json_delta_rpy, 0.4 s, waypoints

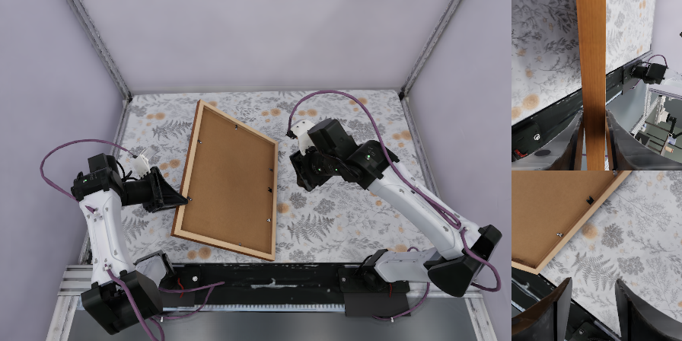R 225 -96 244, 42 42 -80, 65 -76 -5, 43. L 164 234 224, 40 -71 -58, -4 -64 77, 20. Camera -158 19 959, 49 2 -87, 1 -100 -2

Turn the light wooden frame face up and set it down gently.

{"right": {"position": {"x": 29.9, "y": 35.5, "z": 48.1}, "rotation": {"roll": 8.7, "pitch": 1.1, "yaw": -19.1}}, "left": {"position": {"x": 11.8, "y": -39.9, "z": 44.2}, "rotation": {"roll": 11.7, "pitch": -4.5, "yaw": 6.3}, "grip": 0.00}}
